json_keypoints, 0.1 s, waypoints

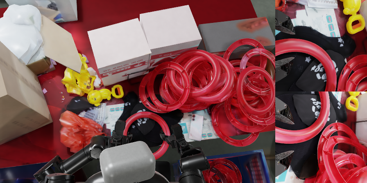R 339 -212 67, 62 25 -74, 37 -93 0, 66. L 314 51 64, 49 -10 -87, -19 -98 0, 58. Camera 79 -40 1384, 35 0 -94, 0 -100 0
{"right": {"points": [264.1, -242.3, 155.4, 323.3, -172.5, 66.7, 354.9, -252.4, 66.6]}, "left": {"points": [255.4, 62.4, 168.4, 306.6, 12.7, 64.5, 321.4, 89.0, 64.3]}}

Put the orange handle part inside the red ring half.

{"right": {"points": [260.6, -257.4, 176.5, 319.7, -187.7, 86.7, 351.8, -271.4, 87.6]}, "left": {"points": [253.4, 64.0, 184.3, 303.8, 13.9, 80.2, 318.8, 90.0, 79.7]}}
